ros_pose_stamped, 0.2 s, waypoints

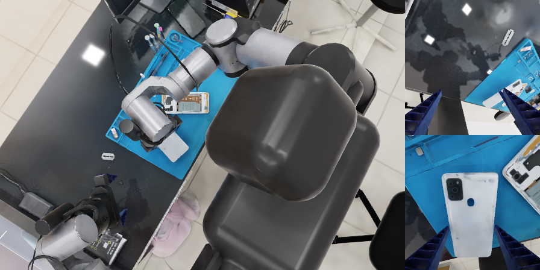R 308 0 50, 1 0 -100, -31 -95 0, 77. L 327 219 113, 7 -36 -93, 67 -68 31, 103. Camera 117 88 1089, 9 -15 -99, -87 -50 0
right_pose: {position: {x: 0.3077, y: 0.0003, z: 0.0504}, orientation: {x: 0.988, y: -0.155, z: 0.003, w: 0.001}}
right_gripper: {position: 0.0771}
left_pose: {position: {x: 0.3272, y: 0.2189, z: 0.1133}, orientation: {x: 0.915, y: 0.360, z: -0.034, w: 0.181}}
left_gripper: {position: 0.1034}

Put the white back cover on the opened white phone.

right_pose: {position: {x: 0.3034, y: -0.0226, z: 0.0502}, orientation: {x: 0.997, y: -0.077, z: -0.001, w: 0.001}}
right_gripper: {position: 0.0704}
left_pose: {position: {x: 0.3275, y: 0.2194, z: 0.1129}, orientation: {x: 0.915, y: 0.360, z: -0.034, w: 0.181}}
